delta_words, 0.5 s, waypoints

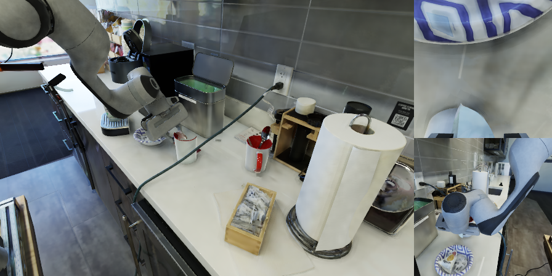R -112 478 771, 51 83 -24, 56 -11 82, 34. Camera 542, 1 53 85, 100 -2 0

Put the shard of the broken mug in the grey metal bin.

R left 1 up 172 away 61 tipaway 23 cw 5 tipleft 3 close 2
